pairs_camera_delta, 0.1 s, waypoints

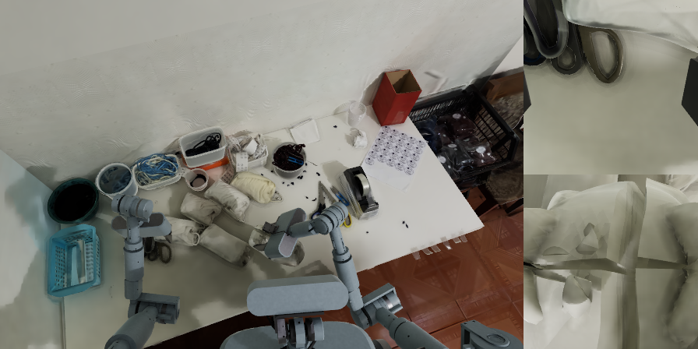R 4 214 1136, -51 27 82, 41 -76 51, 65. L -363 223 1164, 4 48 88, 100 -8 0, 88. Camera 1254, -2 -48 -88

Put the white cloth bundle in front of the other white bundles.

R: position x=-44 y=+103 z=-44 rotation rx=+1.0 ry=-0.6 rz=-1.0 grip=-41 | L: position x=+0 y=+2 z=+0 grip=-1
